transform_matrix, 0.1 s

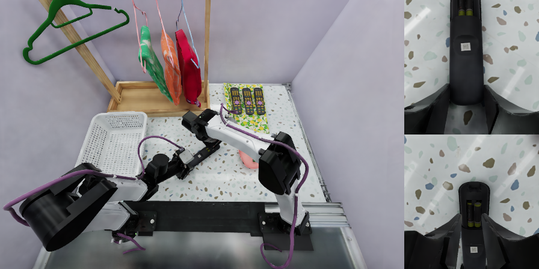R 329 -25 66, 35 -39 -85, -78 -62 -4, 26. L 238 86 19, 54 -71 -45, -79 -61 1, 47. Camera 29 26 703, 47 0 -88, 1 -100 0
right matrix: 0.515 -0.781 0.354 0.329 -0.678 -0.623 -0.389 -0.025 0.525 -0.040 -0.850 0.066; gripper: 0.026
left matrix: 0.279 -0.793 0.541 0.238 -0.356 -0.609 -0.709 0.086 0.892 0.005 -0.452 0.019; gripper: 0.047

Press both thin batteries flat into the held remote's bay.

right matrix: 0.520 -0.781 0.346 0.329 -0.653 -0.624 -0.428 -0.029 0.551 -0.003 -0.835 0.060; gripper: 0.027
left matrix: 0.279 -0.794 0.541 0.238 -0.356 -0.608 -0.709 0.086 0.892 0.006 -0.453 0.019; gripper: 0.000
